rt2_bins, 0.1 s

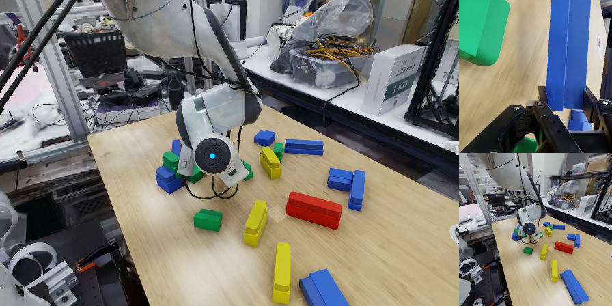R 577 222 58, 48 71 -52, 47 30 83, 39. Camera 220 -395 524, 43 71 -56, 83 -55 -5

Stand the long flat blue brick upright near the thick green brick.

0 128 128 128 128 128 128 255
